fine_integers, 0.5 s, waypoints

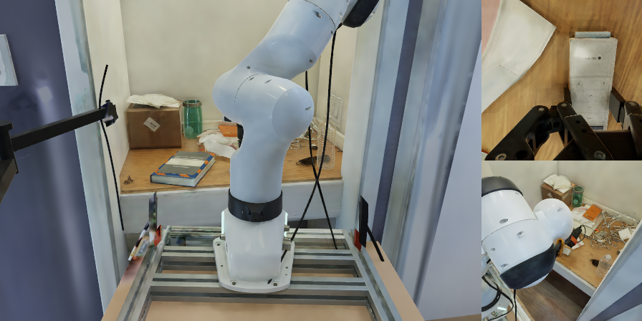R 476 19 18, -1 0 -100, -94 -35 1, 44. Camera -694 19 506, 93 2 -36, 2 -100 0
47634,1907,1806,25730,-17901,-73,4434

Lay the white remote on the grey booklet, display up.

47431,5262,7587,22612,-21878,-18,444
